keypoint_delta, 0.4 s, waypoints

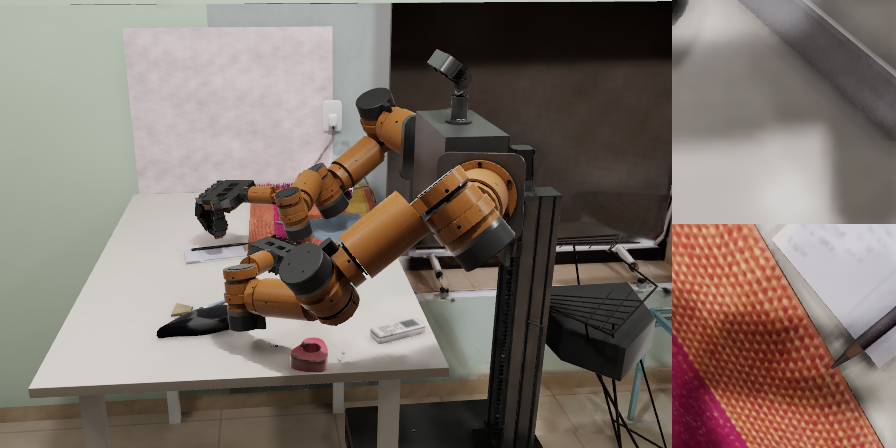R -367 768 2017, 3 100 0, 38 -1 -92, 31, tips -97 -79 144, -91 -106 144, -67 -124 145, -37 -90 42, -19 -109 35. L -110 812 1680, 0 100 -6, -28 6 96, 23, tips -96 81 142, -91 105 138, -62 117 140, -37 91 43, -19 109 34. Camera 820, 0 34 94, 100 0 0

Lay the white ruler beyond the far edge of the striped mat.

R500500500502500496498500504t500499499i499499500r500500500l500500500 L499501496497500491505500504t501500500i500500500r500500499l500500500
